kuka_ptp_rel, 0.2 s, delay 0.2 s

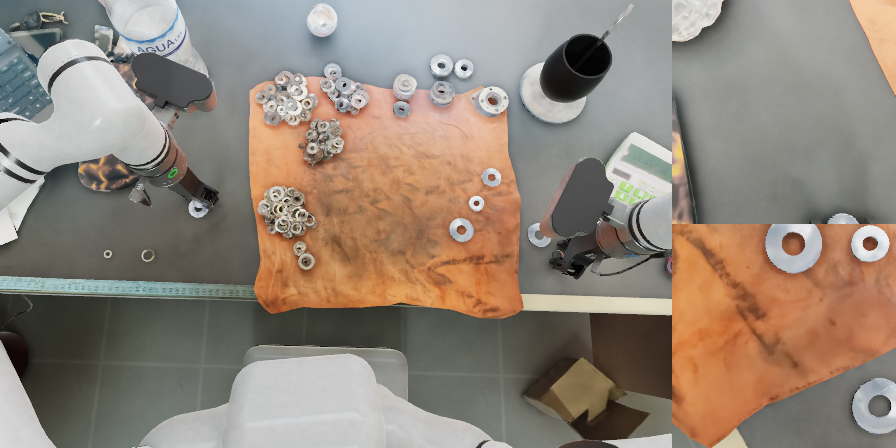R joints 22 47 -95 -104 -87 -99 151, 255 -365 15, 1 0 -100, 87 -50 1, 26. L joints -70 -68 122 84 89 100 -208, 345 189 17, 0 0 -100, -42 -91 0, 33. Camera 145 -6 716, 22 -2 -98, -1 -100 2

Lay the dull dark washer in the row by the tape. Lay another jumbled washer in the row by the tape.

R: PTP_REL {A1 -0.26, A2 0.13, A3 -0.09, A4 -0.14, A5 -0.25, A6 0.21, A7 -0.09}
R: GRIP(18.8)
L: PTP_REL {A1 0.12, A2 -0.07, A3 0.10, A4 0.05, A5 0.17, A6 -0.18, A7 -0.15}
L: GRIP(25.8)
